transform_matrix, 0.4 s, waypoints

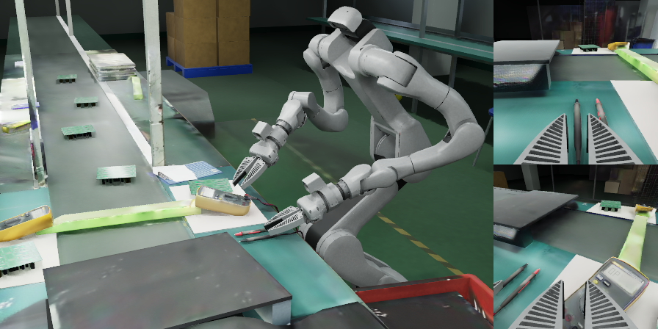R 398 24 112, 75 38 -54, 45 -89 0, 30. L 371 223 35, 94 0 -35, -1 -100 -1, 28. Camera 997 1676 819, -33 -88 -34, -94 35 0
right matrix: 0.486 0.447 0.751 0.398 0.240 -0.894 0.378 0.024 0.840 -0.004 -0.542 0.112; gripper: 0.030
left matrix: 0.352 -0.007 0.936 0.371 -0.008 -1.000 -0.005 0.223 0.936 -0.005 -0.352 0.035; gripper: 0.028

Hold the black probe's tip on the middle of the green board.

right matrix: 0.485 0.448 0.752 0.399 0.240 -0.894 0.378 0.028 0.841 -0.003 -0.541 0.113
left matrix: 0.352 -0.005 0.936 0.372 -0.006 -1.000 -0.003 0.224 0.936 -0.005 -0.352 0.031; gripper: 0.030
